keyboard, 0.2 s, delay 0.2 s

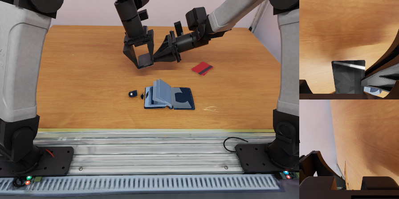R 24 348 544, -93 36 0, 36 93 -5, 9. L -11 345 514, 32 95 -2, 95 -32 0, 51. Camera 425, 2 71 70, 100 -2 0

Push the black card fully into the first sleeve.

L> x4
